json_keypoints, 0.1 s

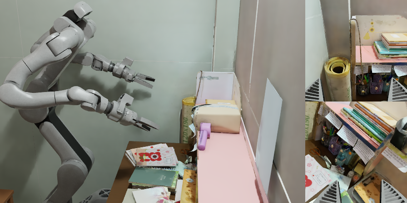R 385 -187 308, 77 36 -53, 61 -66 43, 72. L 340 262 393, 94 0 -35, 0 -100 0, 119. Camera 543 -1768 1023, -9 93 -34, 100 10 0
{"right": {"points": [293.3, -230.2, 371.3, 357.2, -156.2, 287.9, 413.6, -217.3, 327.8]}, "left": {"points": [227.8, 262.0, 435.3, 339.8, 192.6, 392.5, 340.2, 331.1, 393.0]}}

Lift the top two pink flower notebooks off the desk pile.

{"right": {"points": [324.4, -211.7, 353.6, 376.3, -144.0, 260.8, 433.3, -175.9, 301.3]}}
